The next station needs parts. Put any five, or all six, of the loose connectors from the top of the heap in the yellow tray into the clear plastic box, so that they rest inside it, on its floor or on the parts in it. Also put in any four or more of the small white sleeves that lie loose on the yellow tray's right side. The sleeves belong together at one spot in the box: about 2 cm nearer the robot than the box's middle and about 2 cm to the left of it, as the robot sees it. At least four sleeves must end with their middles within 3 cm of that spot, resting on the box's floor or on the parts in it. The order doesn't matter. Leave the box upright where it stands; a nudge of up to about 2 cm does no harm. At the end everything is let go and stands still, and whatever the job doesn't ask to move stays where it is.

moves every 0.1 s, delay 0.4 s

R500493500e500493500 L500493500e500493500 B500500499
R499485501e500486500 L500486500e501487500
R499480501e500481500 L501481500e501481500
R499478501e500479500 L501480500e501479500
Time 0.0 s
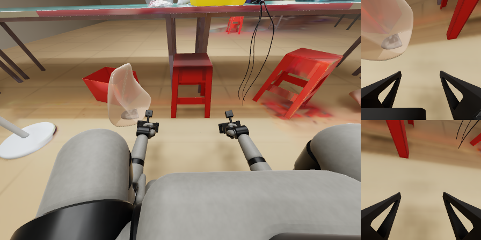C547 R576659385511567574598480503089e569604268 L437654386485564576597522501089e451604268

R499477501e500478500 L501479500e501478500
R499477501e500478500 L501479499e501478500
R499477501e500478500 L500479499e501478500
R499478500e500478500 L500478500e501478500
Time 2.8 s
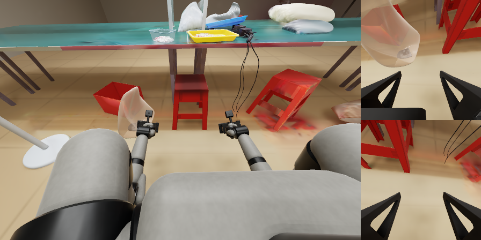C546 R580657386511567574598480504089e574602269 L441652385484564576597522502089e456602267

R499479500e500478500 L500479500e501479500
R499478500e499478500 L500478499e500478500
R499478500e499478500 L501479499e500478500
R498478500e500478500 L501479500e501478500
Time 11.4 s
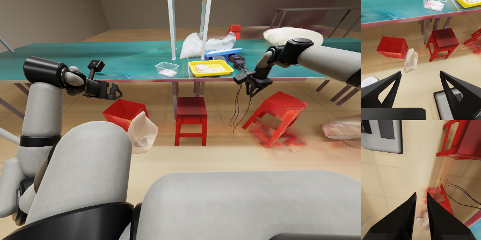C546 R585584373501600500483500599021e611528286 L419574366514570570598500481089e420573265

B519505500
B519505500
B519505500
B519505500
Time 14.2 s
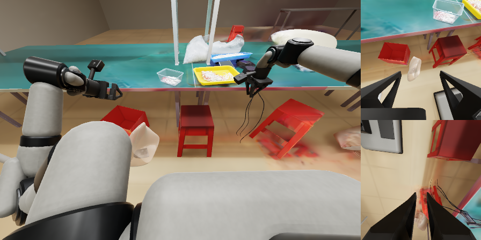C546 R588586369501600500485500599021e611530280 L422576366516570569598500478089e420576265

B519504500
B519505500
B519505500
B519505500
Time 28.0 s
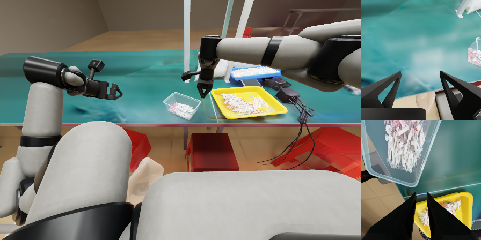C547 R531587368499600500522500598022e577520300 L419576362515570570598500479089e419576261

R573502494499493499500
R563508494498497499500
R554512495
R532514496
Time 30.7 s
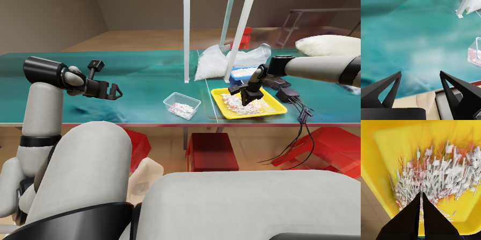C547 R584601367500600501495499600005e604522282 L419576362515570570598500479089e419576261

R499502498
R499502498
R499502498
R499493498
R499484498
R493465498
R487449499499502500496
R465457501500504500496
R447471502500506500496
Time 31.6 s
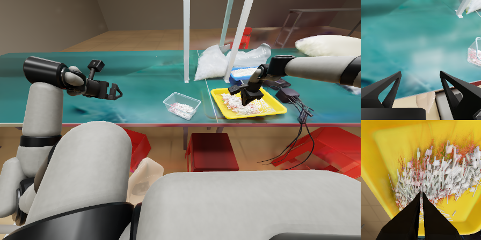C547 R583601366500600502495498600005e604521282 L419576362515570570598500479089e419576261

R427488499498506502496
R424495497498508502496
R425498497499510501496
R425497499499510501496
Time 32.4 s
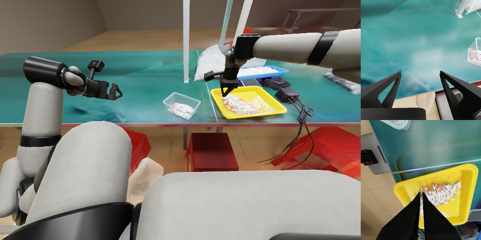C547 R549586367501600501515499599005e589517292 L419576362515570570598500479089e419576261

R432506499500503501496
R440516499
R464530498
R482536497
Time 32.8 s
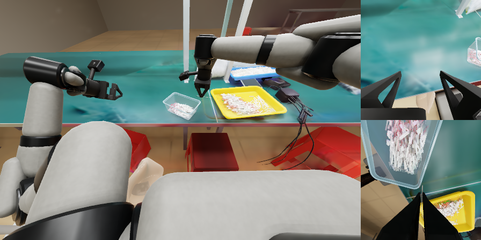C547 R521586367501600500529499596005e569521303 L419576362515570570598500479089e419576261

R495528499
R499519500
R499506500
R498499500e497495499
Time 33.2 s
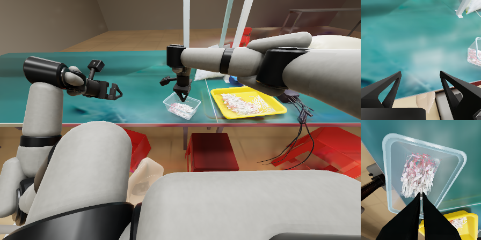C547 R501594367501600502529498596005e553527307 L419576362515570570598500479089e419576261

R498496500e497493499
R498495500
R497497499
R498498499
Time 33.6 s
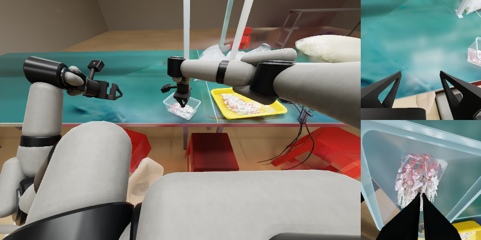C547 R502602367501600501531499595005e552532307 L419576362515570570598500479089e419576261

R498498499
R500498500
hold
hold
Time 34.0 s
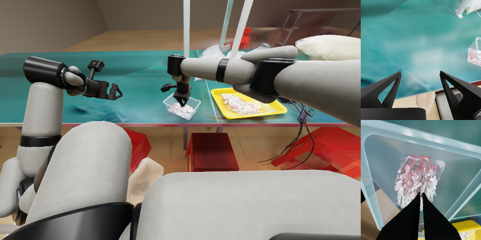C547 R501601367500600502531498595005e552531307 L419576362515570570598500479089e419576261

R500499499499500500514
R500498499499500500508
R500488499499500500506
R500478499
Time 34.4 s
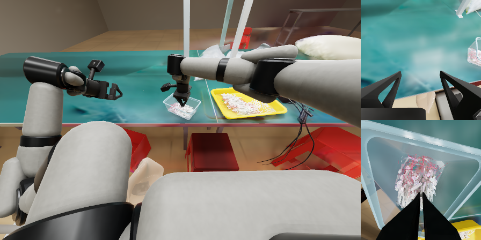C547 R501601367500600502531498595005e551531307 L419576362515570570598500479089e419576261

R514464502501500500510
R529458503501501500510
R555471506501498499506
R572487507501495499500e555478485
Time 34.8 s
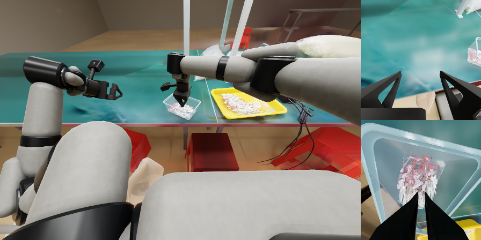C547 R501599367500600500531500595013e552529307 L419576362515570570598500479089e419576261

R582499505499490499500e560483479
R583498508500486499500
R580495507501483499500
R580496506501482499500
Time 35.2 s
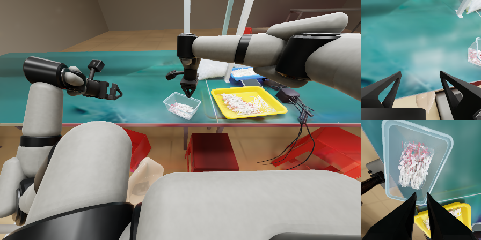C547 R513586368499600501526499597022e562519303 L419576362515570570598500479089e419576261

R581498504500484499500
R582499504500487499500
R573505503500493499500
R565509503500498499500
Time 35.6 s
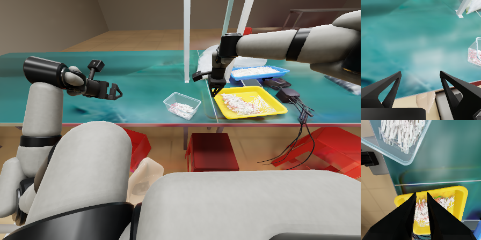C547 R543586370499600501502500600022e584515295 L419576362515570570598500479089e419576261

R539513502
R520516500
R505511500
R502503502
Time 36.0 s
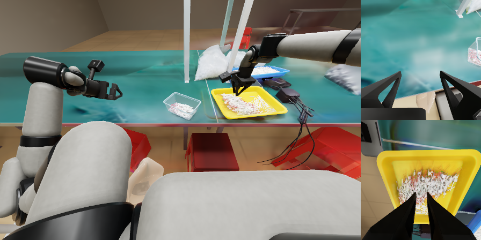C547 R572587372500600501485499599022e596515286 L419576362515570570598500479089e419576261

R502499503
R502499503
R502499502
R502498502
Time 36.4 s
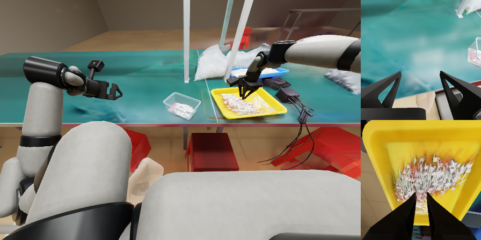C547 R580592371499600499485501599022e598517285 L419576362515570570598500479089e419576261

R501499502
hold
hold
hold
hold
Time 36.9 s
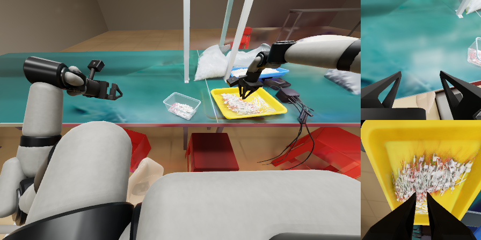C547 R580592371500600499485501599022e598517285 L419576362515570570598500479089e419576261

R500508500
R500517501
R501524499
R501525498
R500518499
R500513499
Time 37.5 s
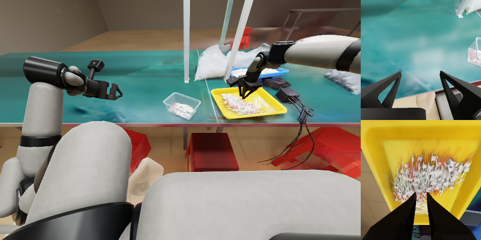C547 R580593372500600501485499599022e598518286 L419576362515570570598500479089e419576261

R500507499
R500504498
R501503498500500500479
R500503498500500500479
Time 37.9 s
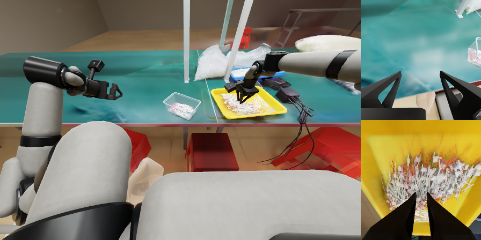C547 R580600373500600501485499599022e598521287 L419576362515570570598500479089e419576261

R501503497499500500491
R501503497
R501503497
R500503497
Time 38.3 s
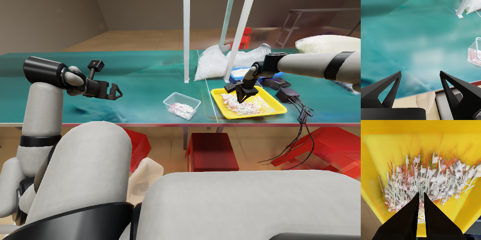C547 R580601373500600502485498599007e598522288 L419576362515570570598500479089e419576261

R500503497
R500502497
R501502498
R500502498
R500493498
R500484498
R494465498
R486447501501501500496
R464451503502505500496
R447465502502508501496
R429483498501509501496
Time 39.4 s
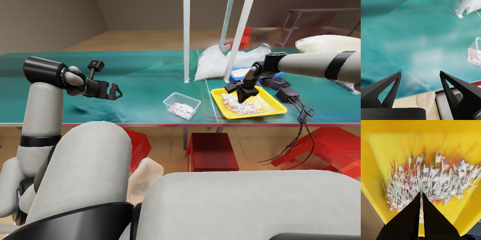C547 R580600371501600499485501599005e598520287 L419576362515570570598500479089e419576261

R425492495500511501496
R425493497501513501496
R426492499502515501497
R424491498502514501497
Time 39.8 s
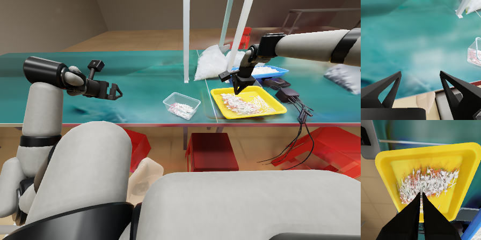C547 R567586371501600501495499600005e594514288 L419576362515570570598500479089e419576261

R424491498502513501497
R425492497501511501497
R424493496501509502497
R431505496501504502497
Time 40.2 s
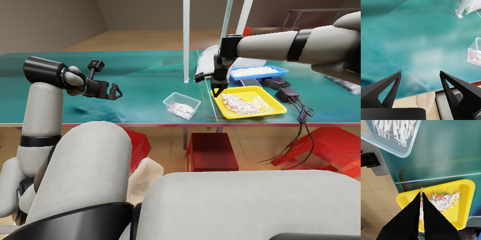C547 R539587368502600499515501599005e580516297 L419576362515570570598500479089e419576261

R440516496501501501497
R464527498
R482532500
R495525502
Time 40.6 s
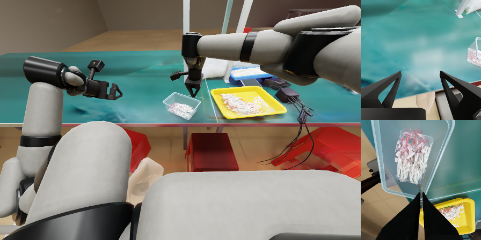C547 R511586367501600500530500595005e560519304 L419576362515570570598500479089e419576261

R499516502
R499503503
R497496504
R498494504
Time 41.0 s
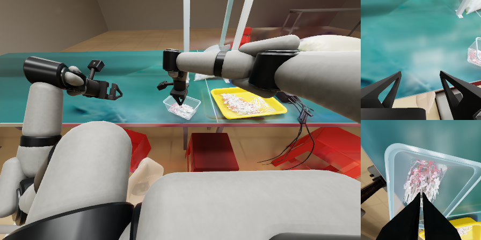C547 R498599365501600500530500595005e549528306 L419576362515570570598500479089e419576261

R498494503
R499494503
R498494503
R499496503
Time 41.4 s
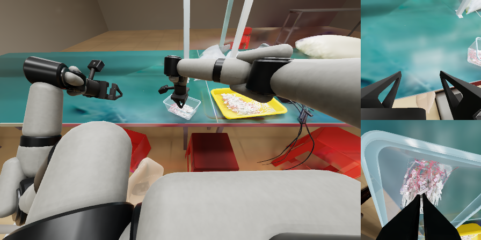C547 R499602365501600500531500595005e549531307 L419576362515570570598500479089e419576261

R499497502
R500497501
R501498501
hold
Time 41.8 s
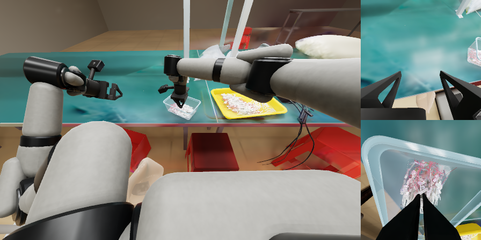C547 R498602366500600500531500595005e549531307 L419576362515570570598500479089e419576261

hold
R500498500500500500514
R500498500500500500508
R500487500500500500505
R500477500
R515465501499500500510
R527459501498500500511
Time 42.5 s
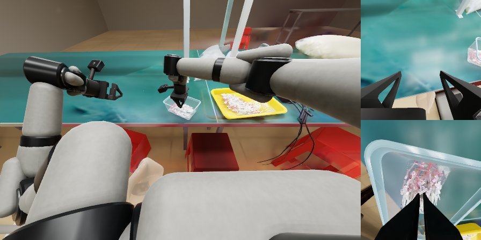C547 R498602366500600501531499595010e549530307 L419576362515570570598500479089e419576261

R553471507499497500507
R569488509499493500500
R580502507497487500500e559484483
R582503508498482500500e556485478
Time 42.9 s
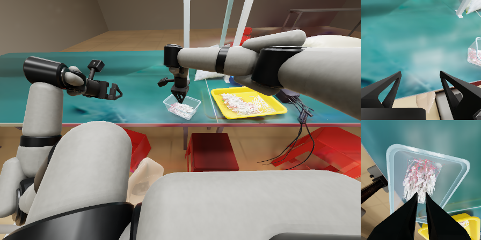C547 R501591367500600502530498595019e552524306 L419576362515570570598500479089e419576261

R579498508499479500500
R578498508499477499500
R580501508498480499500
R580503507498483499500
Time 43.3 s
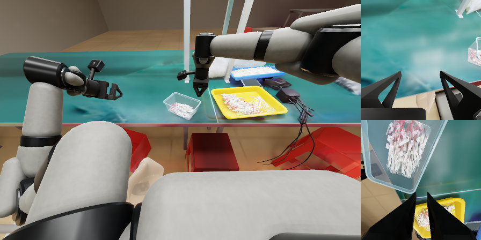C547 R526587371500600502514498599022e570517301 L419576362515570570598500479089e419576261

R572509505498491499500
R562511504498496499500
R536516501
R518520498
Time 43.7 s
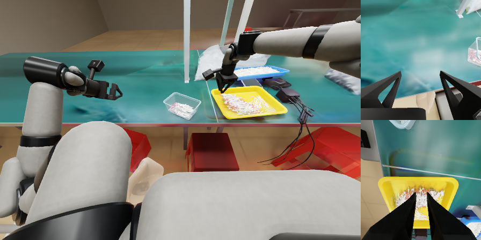C547 R556585376500600502481498598022e587514293 L419576362515570570598500479089e419576261

R504514497
R499505499
hold
hold
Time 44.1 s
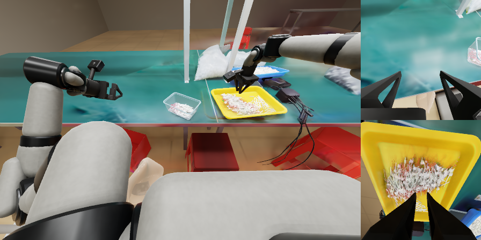C547 R577589379501600501475499597022e593517290 L419576362515570570598500479089e419576261

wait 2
R500509500500501500500
R500518500500502500500
R501524499499503500500
R502526498499503500500
R502521498
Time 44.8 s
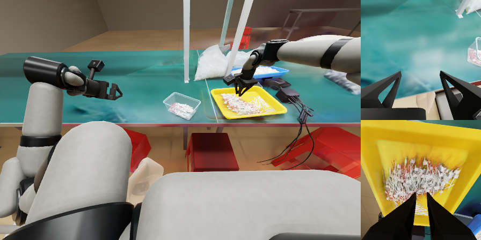C547 R577592378500600500475500597022e593519291 L419576362515570570598500479089e419576261

R501515498
R501508499
R502505499
R502504498499501500478
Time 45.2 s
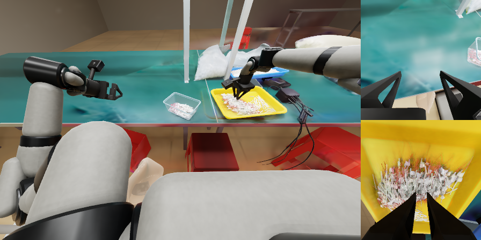C547 R577599379500600501477499597022e593522292 L419576362515570570598500479089e419576261

R502504498499501500478
R501504499499501500491
R501504498
R501504498
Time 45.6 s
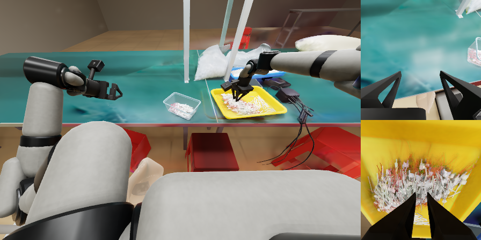C547 R577601379500600501477499597016e592523293 L419576362515570570598500479089e419576261

R501504498
R501504498
R501503498
R501503498
